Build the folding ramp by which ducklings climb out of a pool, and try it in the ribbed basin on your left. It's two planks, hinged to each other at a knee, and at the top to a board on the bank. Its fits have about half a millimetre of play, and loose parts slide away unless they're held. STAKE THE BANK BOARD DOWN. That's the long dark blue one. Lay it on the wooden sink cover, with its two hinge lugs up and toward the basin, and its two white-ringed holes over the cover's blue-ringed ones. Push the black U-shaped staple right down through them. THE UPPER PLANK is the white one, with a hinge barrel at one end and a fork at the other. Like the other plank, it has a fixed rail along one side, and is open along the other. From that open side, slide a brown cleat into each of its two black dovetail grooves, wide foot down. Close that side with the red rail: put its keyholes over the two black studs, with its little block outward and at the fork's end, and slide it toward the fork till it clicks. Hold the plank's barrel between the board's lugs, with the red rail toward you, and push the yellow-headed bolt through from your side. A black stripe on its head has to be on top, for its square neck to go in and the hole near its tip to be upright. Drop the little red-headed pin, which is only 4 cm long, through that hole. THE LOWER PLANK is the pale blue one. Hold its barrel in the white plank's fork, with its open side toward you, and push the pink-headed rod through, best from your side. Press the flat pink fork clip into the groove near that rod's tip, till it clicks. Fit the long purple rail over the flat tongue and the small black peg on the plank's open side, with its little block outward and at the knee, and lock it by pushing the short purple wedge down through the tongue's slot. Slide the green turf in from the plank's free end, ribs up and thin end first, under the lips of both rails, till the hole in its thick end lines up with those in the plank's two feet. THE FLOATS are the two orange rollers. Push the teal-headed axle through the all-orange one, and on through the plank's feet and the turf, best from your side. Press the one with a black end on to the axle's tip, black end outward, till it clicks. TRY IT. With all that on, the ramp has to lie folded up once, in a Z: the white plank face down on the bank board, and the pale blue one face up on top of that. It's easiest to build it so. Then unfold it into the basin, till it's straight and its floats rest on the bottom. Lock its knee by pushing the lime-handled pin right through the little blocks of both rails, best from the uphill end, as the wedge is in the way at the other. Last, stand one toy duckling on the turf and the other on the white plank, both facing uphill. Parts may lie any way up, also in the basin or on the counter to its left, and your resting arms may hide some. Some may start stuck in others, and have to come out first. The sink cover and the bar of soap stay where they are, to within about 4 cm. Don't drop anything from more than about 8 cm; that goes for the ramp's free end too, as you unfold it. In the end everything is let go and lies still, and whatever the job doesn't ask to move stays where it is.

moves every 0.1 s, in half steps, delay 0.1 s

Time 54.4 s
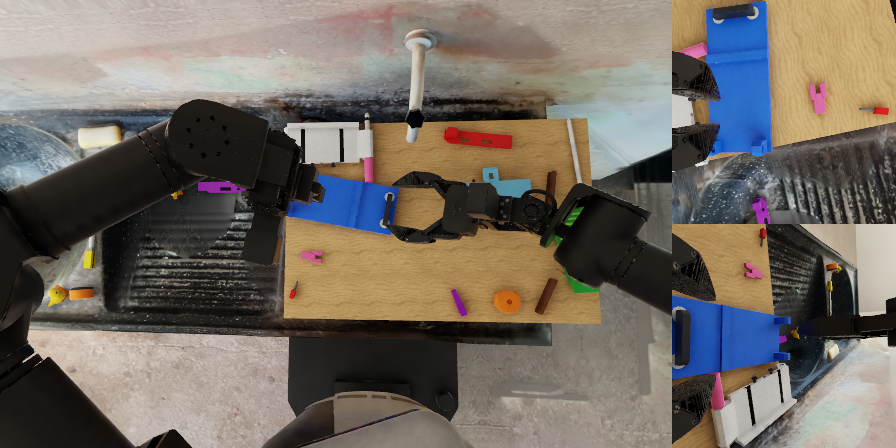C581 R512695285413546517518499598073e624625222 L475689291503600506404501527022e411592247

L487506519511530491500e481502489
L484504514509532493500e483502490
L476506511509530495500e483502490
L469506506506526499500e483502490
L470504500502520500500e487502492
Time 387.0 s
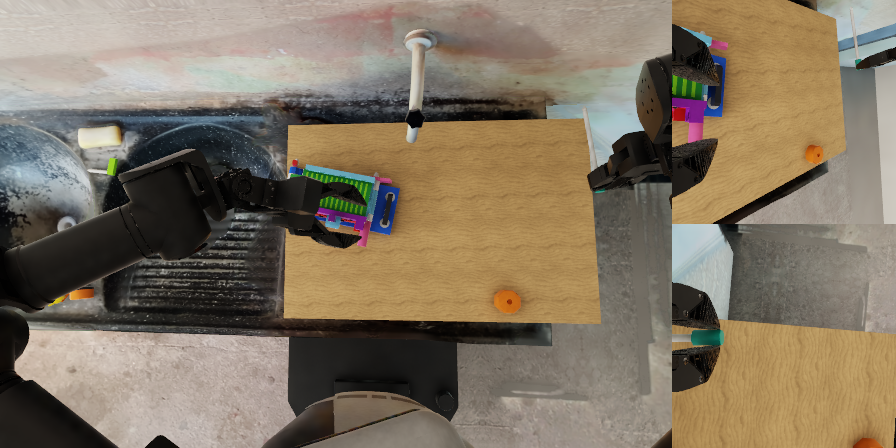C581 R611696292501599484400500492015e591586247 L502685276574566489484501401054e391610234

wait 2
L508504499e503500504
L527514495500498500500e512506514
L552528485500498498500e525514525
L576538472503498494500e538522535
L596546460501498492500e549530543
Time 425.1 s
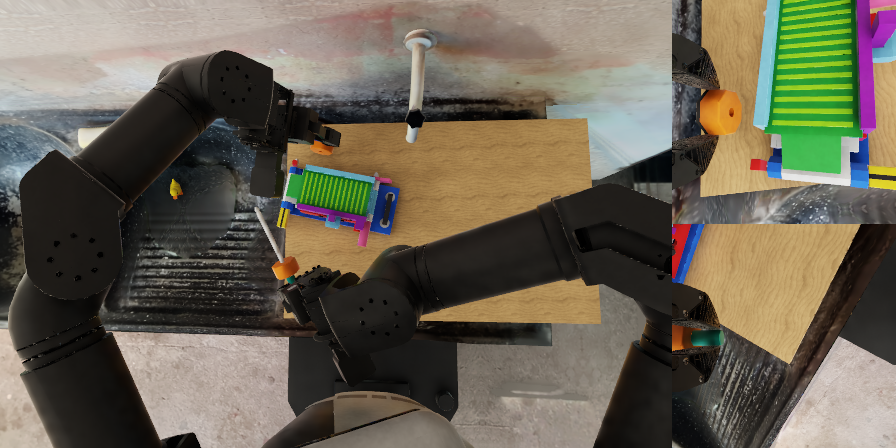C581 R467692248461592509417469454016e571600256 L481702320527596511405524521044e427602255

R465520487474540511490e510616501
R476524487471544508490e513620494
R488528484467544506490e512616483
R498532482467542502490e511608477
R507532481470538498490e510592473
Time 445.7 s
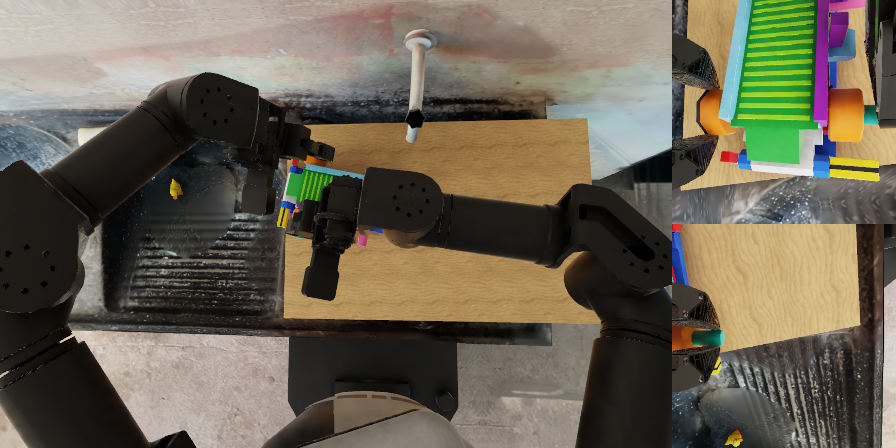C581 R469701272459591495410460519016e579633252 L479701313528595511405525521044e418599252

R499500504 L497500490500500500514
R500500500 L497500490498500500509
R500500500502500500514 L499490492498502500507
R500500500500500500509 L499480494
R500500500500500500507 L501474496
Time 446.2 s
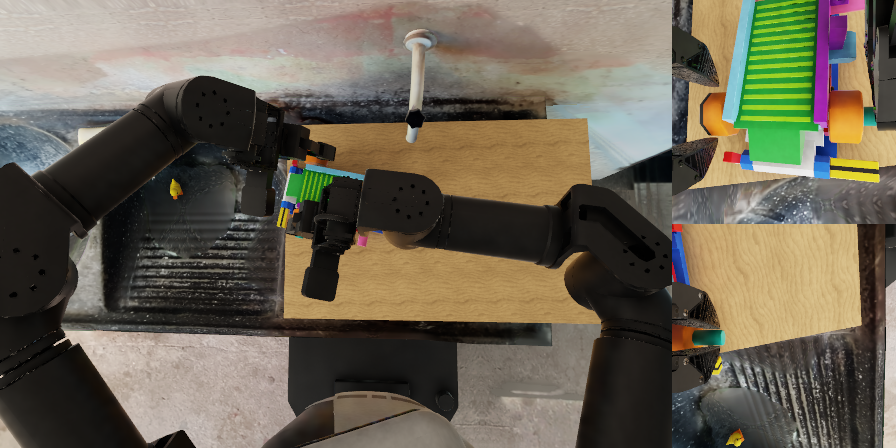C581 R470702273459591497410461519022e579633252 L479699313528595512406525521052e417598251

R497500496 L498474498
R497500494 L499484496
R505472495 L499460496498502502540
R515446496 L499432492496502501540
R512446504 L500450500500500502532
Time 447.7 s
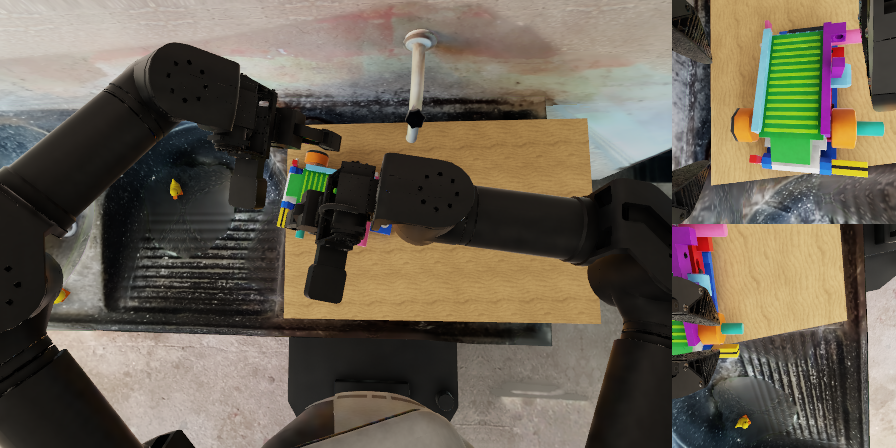C581 R474683273459591497410460519023e583626253 L479686313527596510405525521093e418592250

R504486499
R504486499
R504486499
R502488498
R502490498
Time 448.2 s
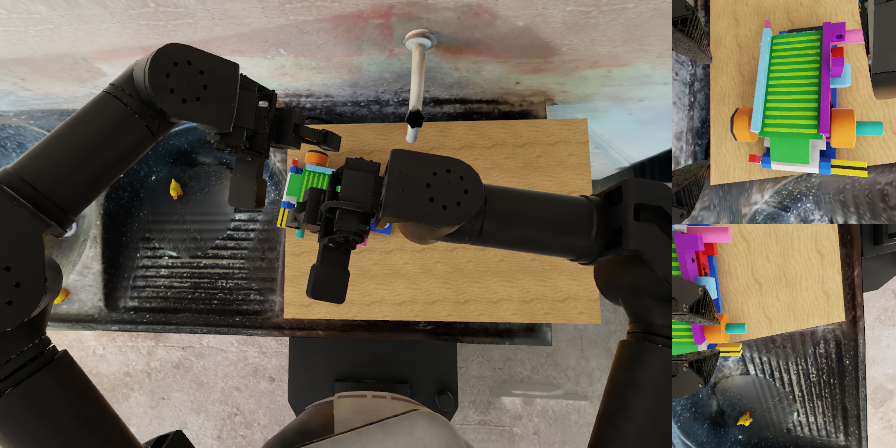C581 R475680273459591497410460519023e584624253 L479686313527596510405525521093e418592250

R503490496
R502492498
R502492498
R502494498
R502494498
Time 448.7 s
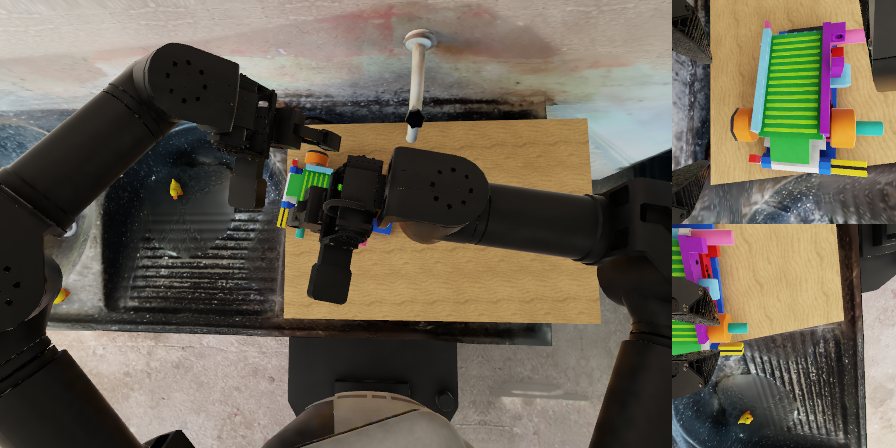C581 R475678273459591497410460519023e585624253 L479686313527596510405525521093e418592250

R503494496
R501494496
R500494498
R500494498
R502494498
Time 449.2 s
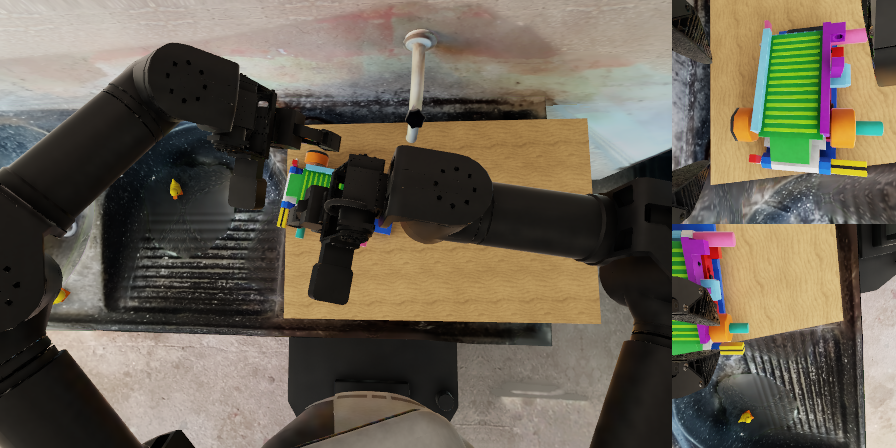C581 R476677273459591497410460519023e585623253 L479686313527596510405525521093e418592250

R502494498
R500494498
R501494496
R501494496
R502496498
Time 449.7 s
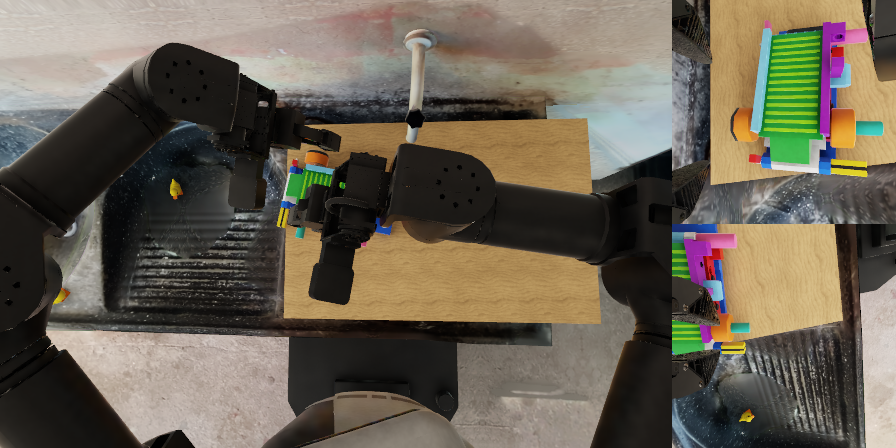C581 R476676273459591497410460519023e586622253 L479686313527596510405525521093e418592250

hold
hold
R499498496
R499498496
hold
hold
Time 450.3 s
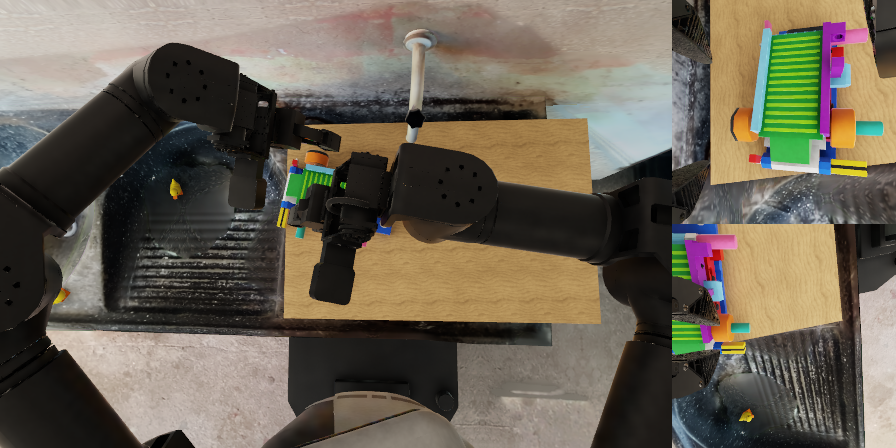C581 R476676273459591497410460519023e587622252 L479686313527596510405525521093e418592250

R510502503e506502497
R536508515e528502490
R577514530e558502475
R612522541e582502460
R642526539500502502500e598500444
R664528530e606498429
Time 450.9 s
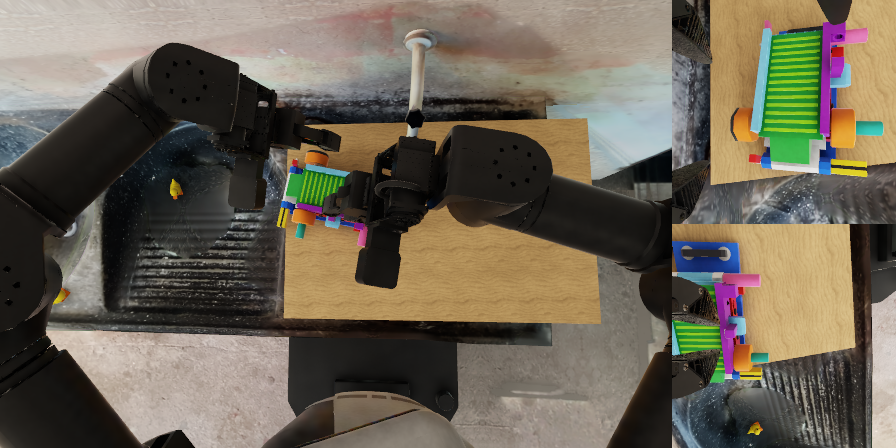C581 R498678280458591497410459517023e601622244 L479686313527596510405525521093e418592250

R680528514e604496417
R682526496e597492408
R676520481e585486402
R662516467e571484406
R636512459496502497500e553486416
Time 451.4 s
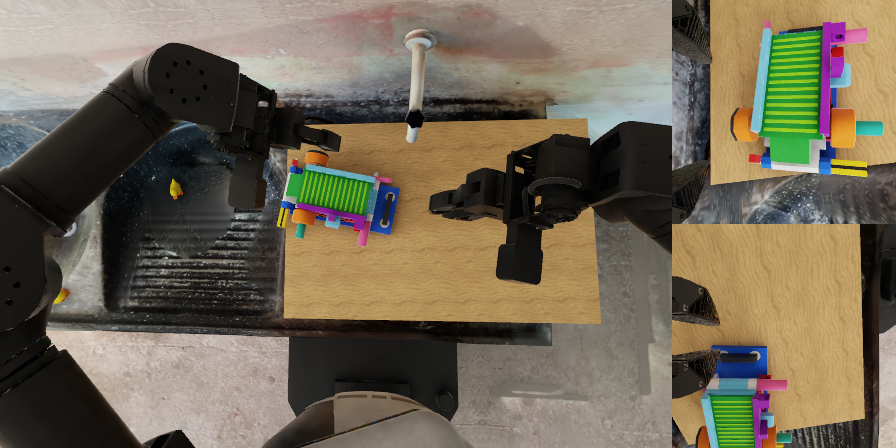C581 R538683278458591497410459518023e622620226 L479686313527596510405525521093e418592250

R602510463e537488436
R560506476e521492460
R524504489e509498481
R504504497
hold
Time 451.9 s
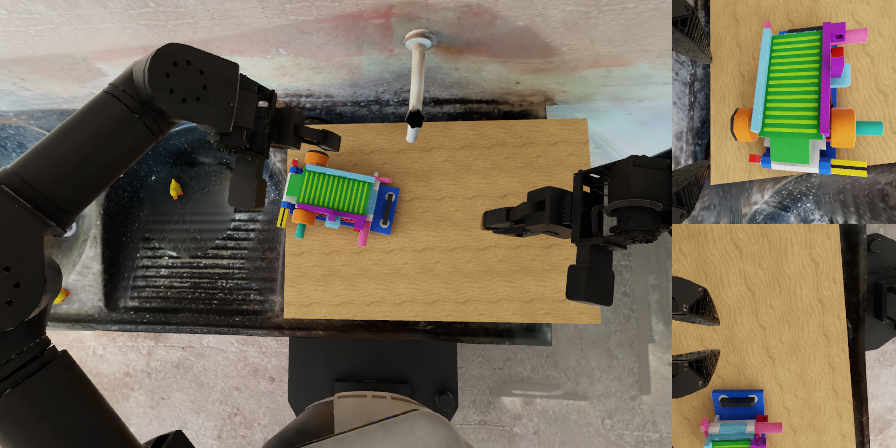C581 R556684272459591496410460519023e630618213 L479686313527596510405525521093e418592250

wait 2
L504500503e502500500
L513498508502498498500e502500500
L524494515504494497500e504498501
L538488519507492493500e504496501
L547484524509490493500e506496501
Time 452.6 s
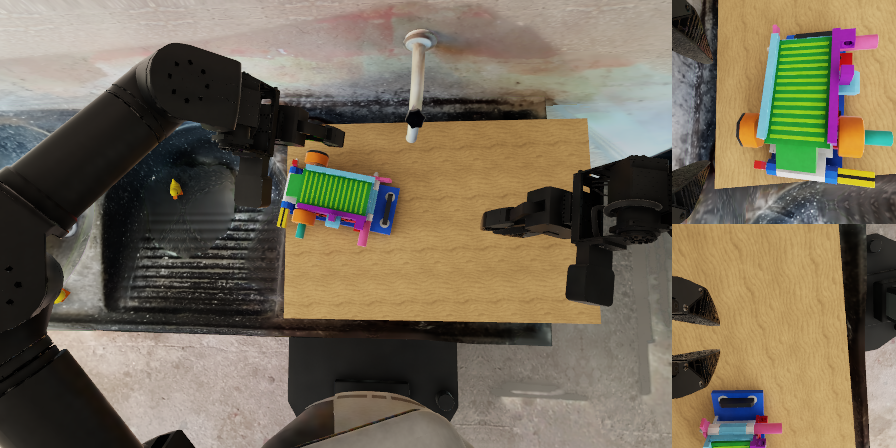C581 R556685272459591495410460519023e630618213 L482685316530594514405527518093e418592250

L553480527511486493500e506496501
L559478528511484491500e508494501
L557476526509480491500e510492501
L555474525507476491500e510492501
L552474521505474493500e512492502
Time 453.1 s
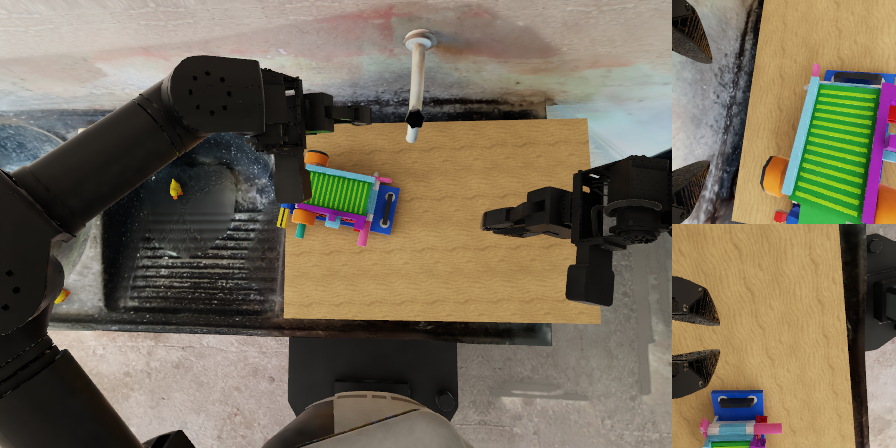C581 R556685272459591495410460519023e630618213 L494680323532591526405532504093e419590250

L544478516505472493500e512492502
L537480511503470494500e510492501
L526486503498468498500e512492502
L519490496496466497500e512492502
L508496485494466499500e510490501
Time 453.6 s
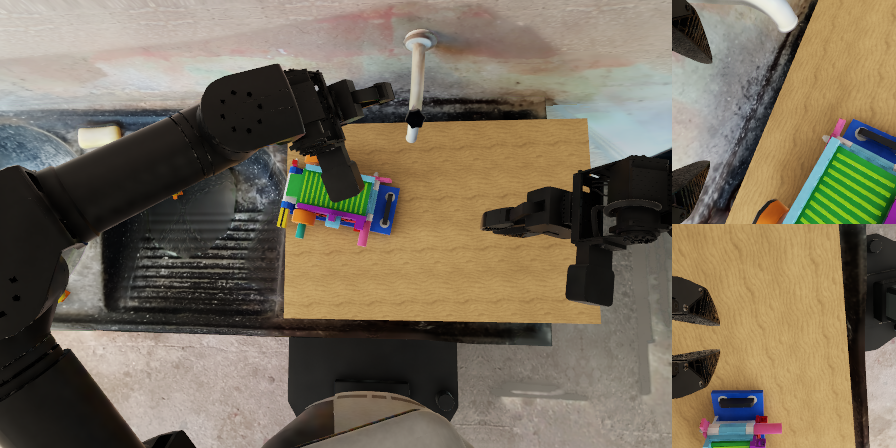C581 R556685272459591495410460519023e630618213 L502675327525589537411536473093e422588251

L497502475492464503500e512490502
L490506468491464505500e512490502
L485510460489466507500e512492502
L476512452487468508500e512492502
L473512448487468510500e510492499
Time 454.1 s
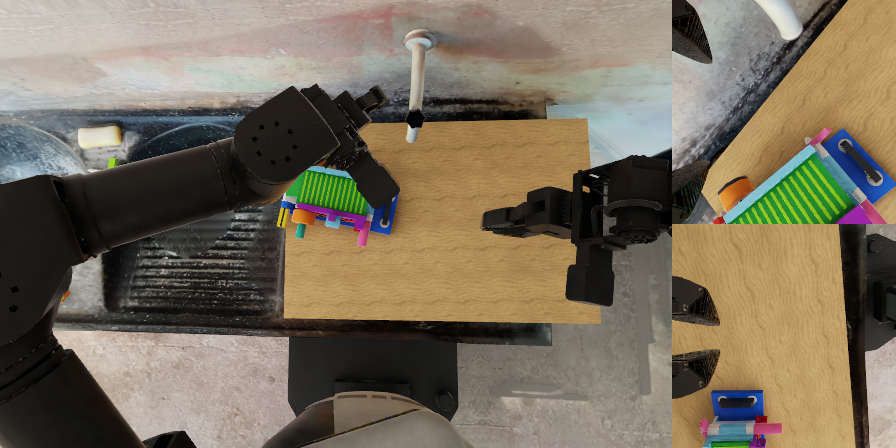C581 R556685272459591495410460519023e630618213 L496678318508594533424527441093e424586251

L469512445487470510500e510492501
L469512443487474510500e510492499
L465510445488476513500e508494499
L469508447491478511500e508494501
L476506452491482509500e508496501
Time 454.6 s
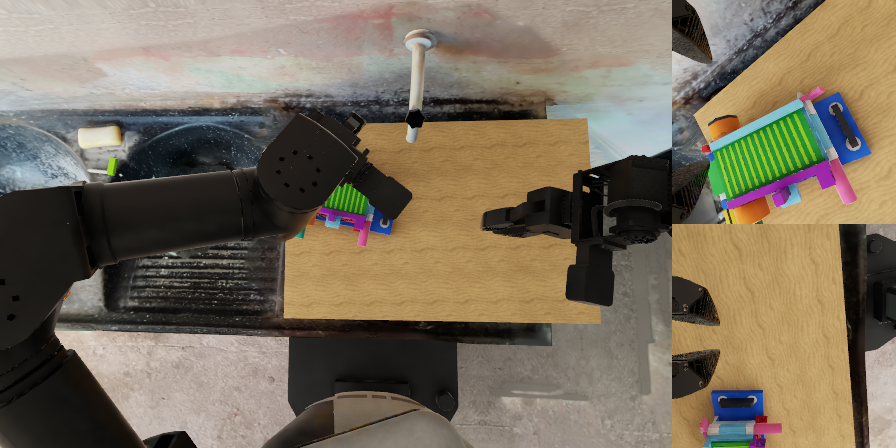C581 R556685272459591495410460519023e630618213 L487681305492597523438513422093e426585251

L479502463493486509500e506496501
L485500474495490505500e506496501
L494500483e502498500
L499498496e502500500
hold
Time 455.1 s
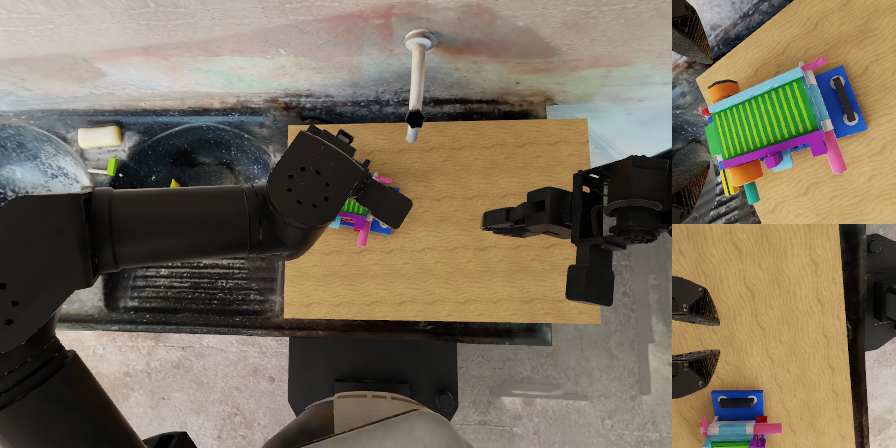C581 R556685272459591495410460519023e630618213 L482682297485598516446506416093e427584251

hold
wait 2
L504504503500494500500e509504505
L504514503502482502500e524516513
L506530499501470504500e542530522
L506540489497464506500e551540525
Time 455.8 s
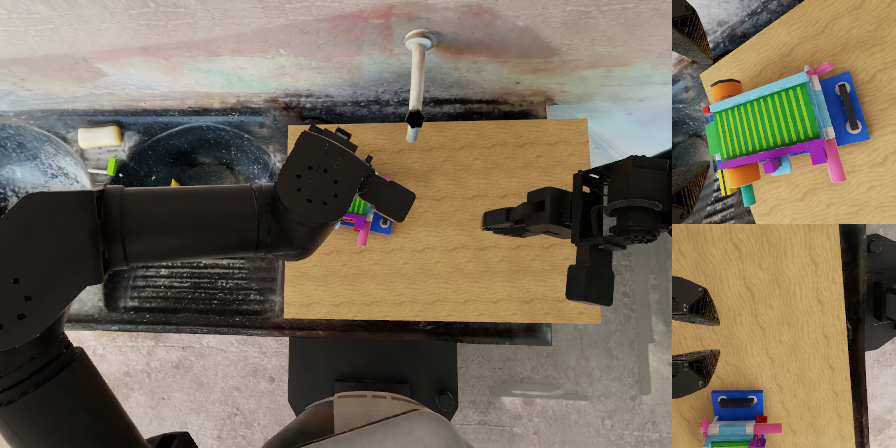C581 R556685272459591495410460519023e630618213 L482684298482597516454506411093e430586252

L503542480497462508500e551544523
L503536476497468508500e546540518
L505524478497480504500e531526510
L505510491500492502500e512510504
L502502498
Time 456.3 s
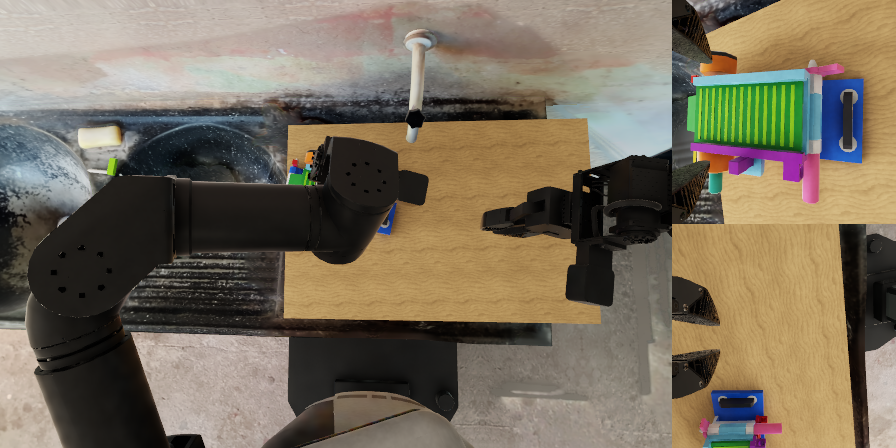C581 R556685272459591495410460519023e630618213 L481691294474596509480503402093e440594256

hold
hold
hold
L502508498
L502514498498502500500
L502518498
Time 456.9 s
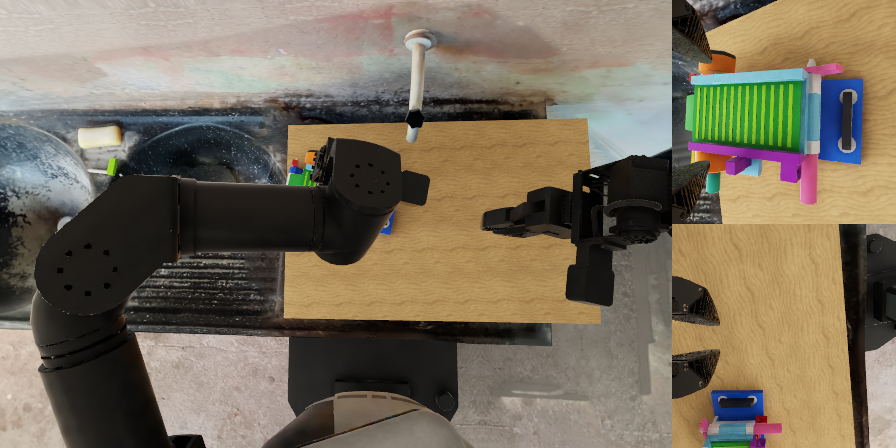C581 R556685272459591495410460519023e630618213 L482693293474596508479502402093e440595257

L500518498496500499500
L498516498
L498514500
L500512500
L500512500
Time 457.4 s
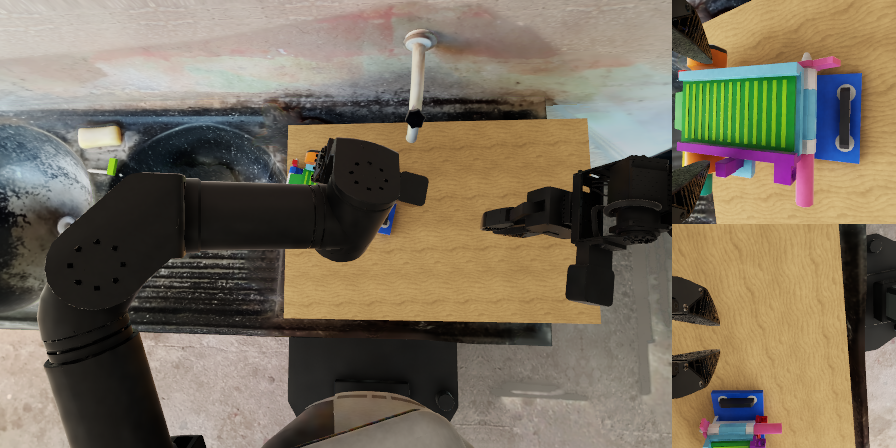C581 R556685272459591495410460519023e630618213 L482696293474596506479501402093e440597257

L500510500
L498510500
L498508502
L498508502
L498508502
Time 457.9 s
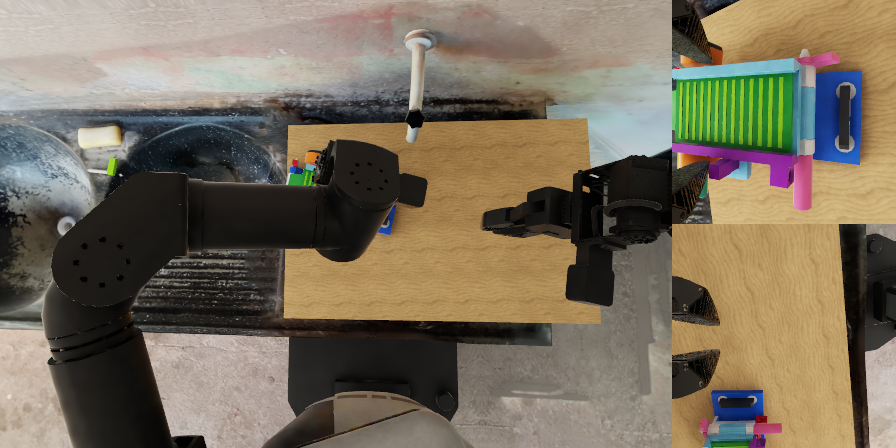C581 R556685272459591495410460519023e630618213 L482698293474596506479501402093e441598257

L498508500498500500500
L500506500
L498504502
L498506500
L498508500
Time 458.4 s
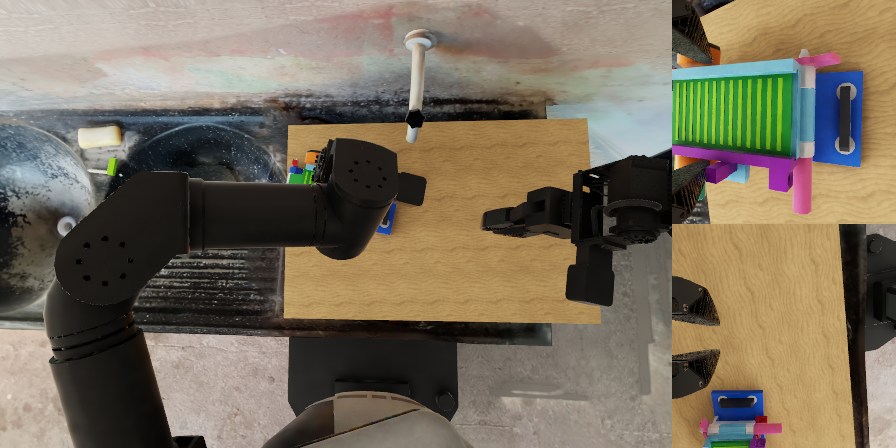C581 R556685272459591495410460519023e630618213 L482699293474596506479500402093e441599257

L498508500
L498506502
L498506502
L498506502
L498506502
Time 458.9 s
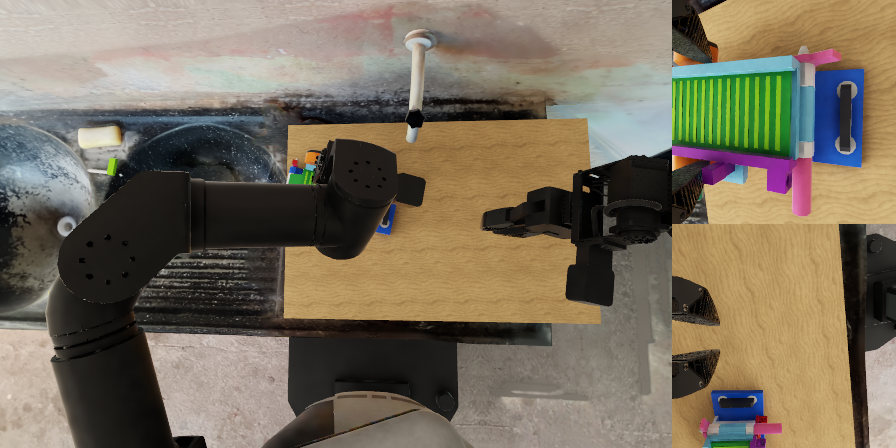C581 R556685272459591495410460519023e630618213 L481700293474596505479500402093e440600257

L498506502
L498504502
hold
L498502502500500500460
L498502502500500500460
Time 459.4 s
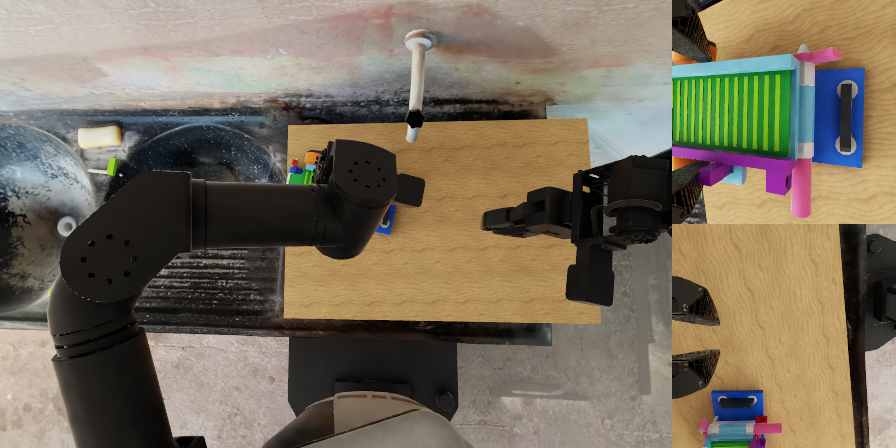C581 R556685272459591495410460519023e630618213 L481701293474596505479500402090e440600258

L498502500500500500460
L498502500500500500460
L498500500500500500460
hold
hold
hold
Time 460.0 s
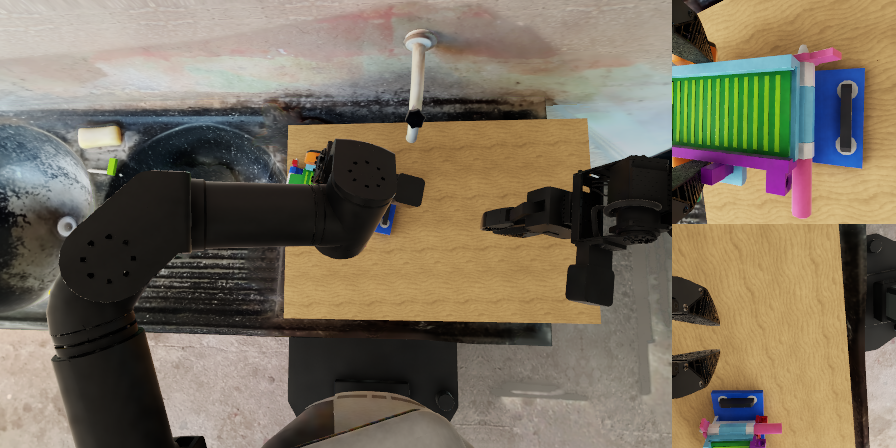C581 R556685272459591495410460519023e630618213 L481701293474597505479500402088e440600257

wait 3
L498496502
L498490502
L496478501
L494468503
L489448507
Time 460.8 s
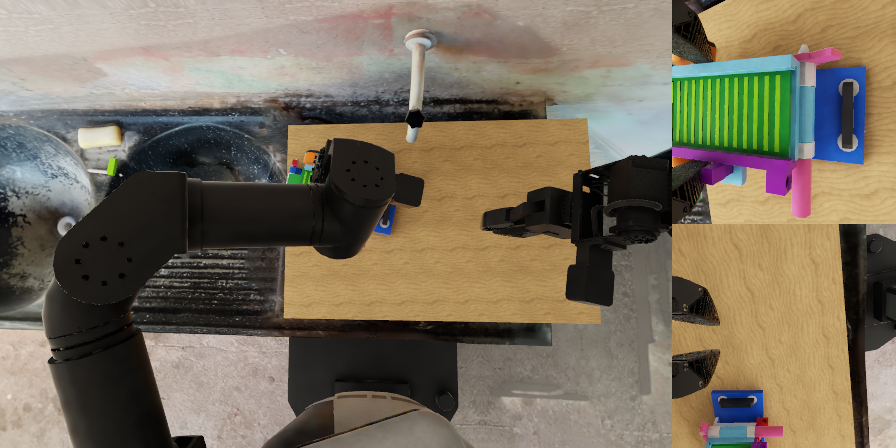C581 R556685272459591495410460519023e630618213 L481699293474597505479499402088e439598257

L483434508
L474430511
L470434510
L466440512501500496490
L460444513501500492490
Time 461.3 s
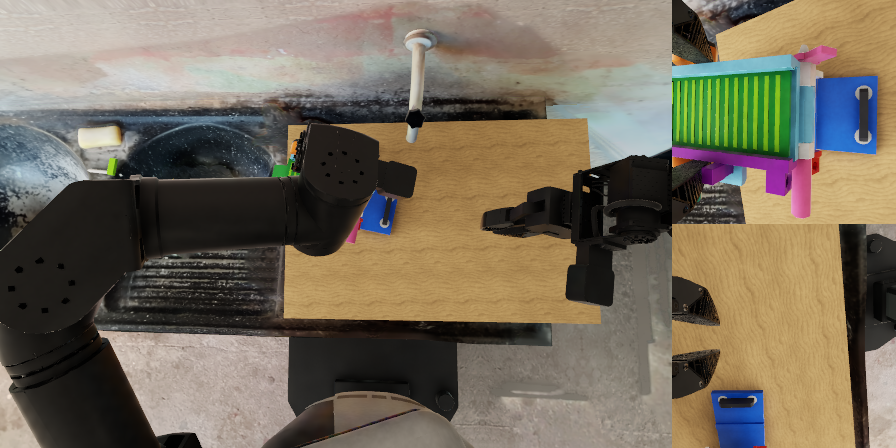C581 R556685272459591495410460519023e630618213 L475683294476597504478499402088e432587253

L454448514501498492490
L452454514501498492490
L448460513499498492490
L446462515499498492490
L454472514501498494490
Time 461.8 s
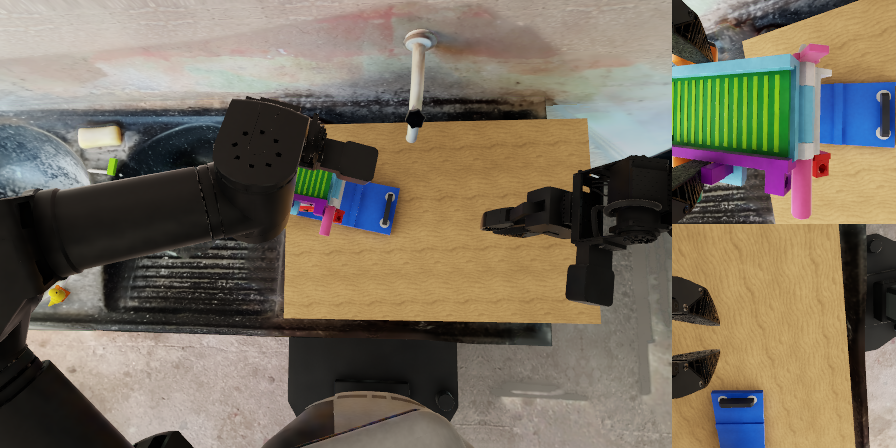C581 R556685272459591495410460519023e630618213 L464672297484599503478499402087e419581246

L464480511501498496490
L471484508501500496490
L472484510501498496490
L479488507
L479490507501500496490
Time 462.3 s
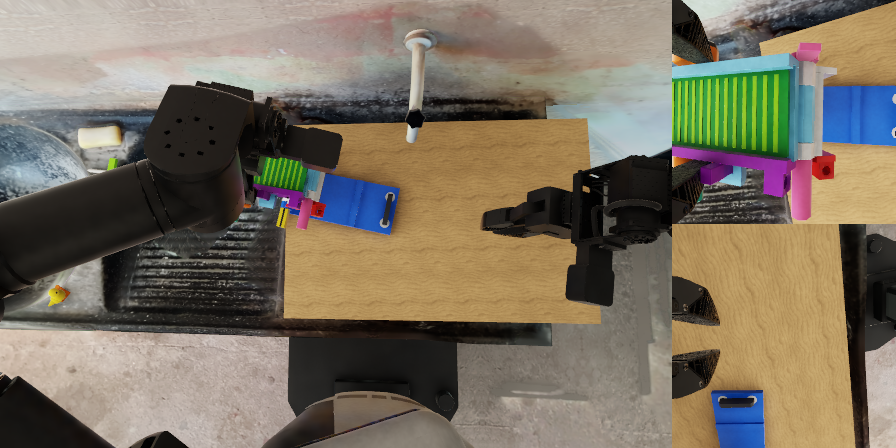C581 R556685272459591495410460519023e630618213 L457669298487599502479499402087e410580241

L475490509
L468488510501498496490
L470490510501498496490
L477490509
L477492509501500496490
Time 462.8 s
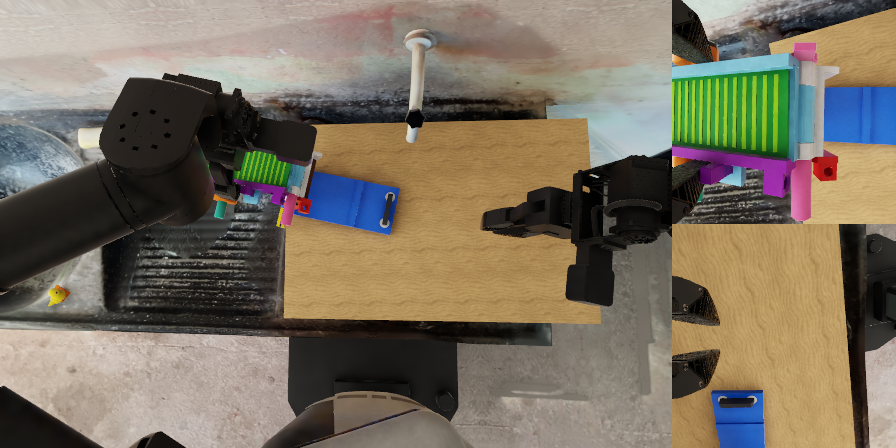C581 R556685272459591495410460519023e630618213 L451668300490599502479499402087e405581238

L473494509
L468494510501498496490
L470494510501498496490
L475494509
L477496509501498496490
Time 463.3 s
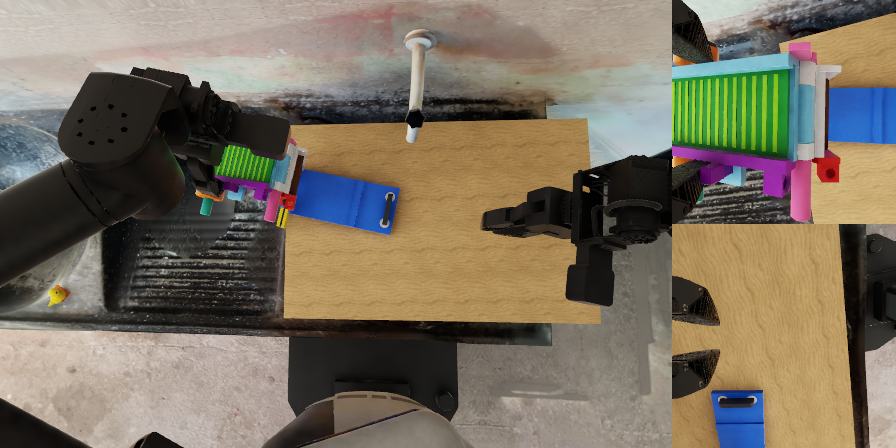C581 R556685272459591495410460519023e630618213 L444668301493600501479500402087e400583235

L475498509
L470498510501500496490
L470498510501500496490
L475498509
L477500509501498496490
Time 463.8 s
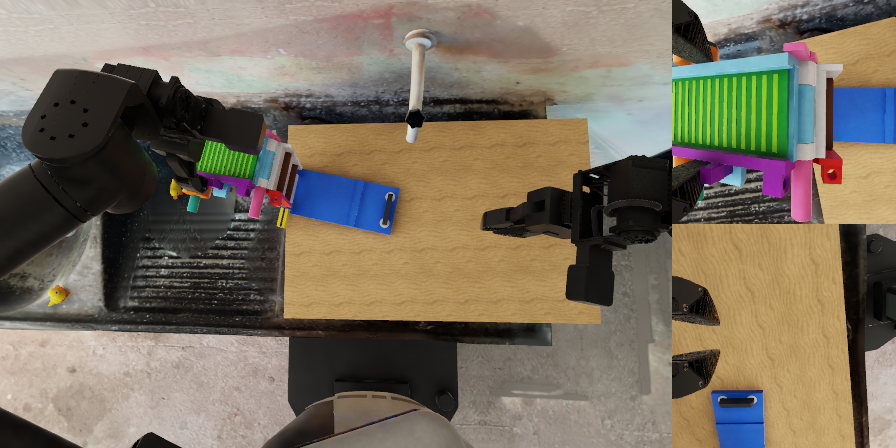C581 R556685272459591495410460519023e630618213 L438668303497600500479500402087e396585232

L475500509
L468502510501498496490
L472502510501500496490
L475502509
L477504509501500496490
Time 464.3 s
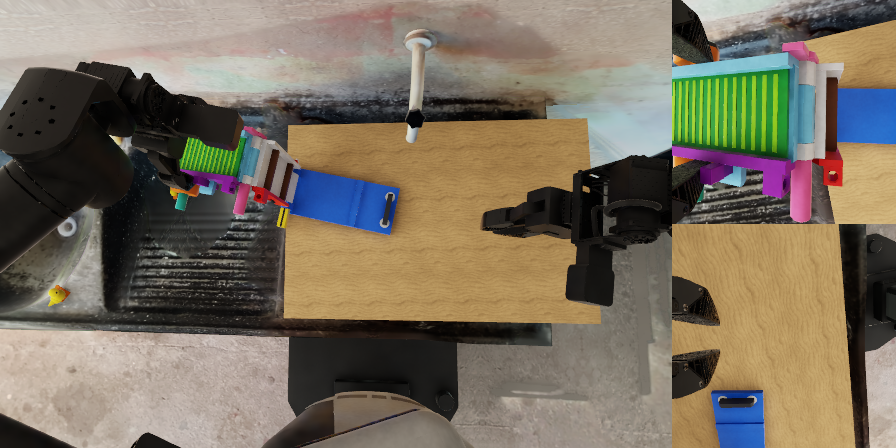C581 R556685272459591495410460519023e630618213 L431670304500600500479500402087e393588230

L477506509499500496490
L473506509499498496490
L475506509
L477506507501498496490
L479508507
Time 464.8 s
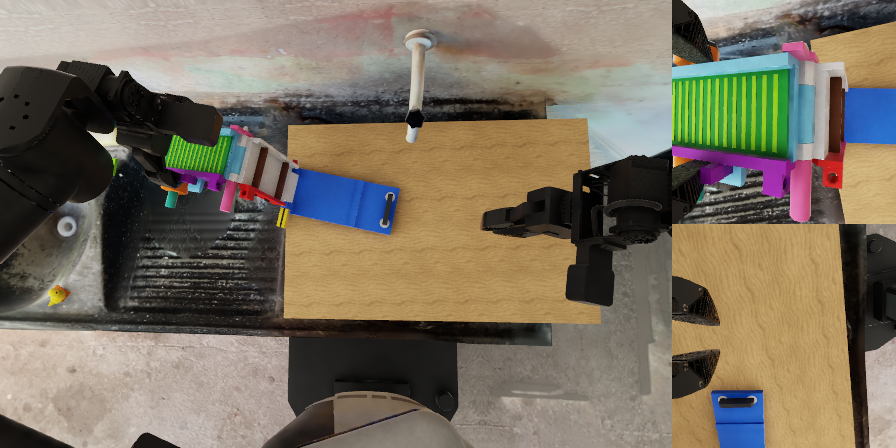C581 R556685272459591495410460519023e630618213 L425673305503600499479499402087e391590229

L477510509501500496490
L477510509501500496490
L475512509501500496490
L479510509501500496490
L481512508501498496490
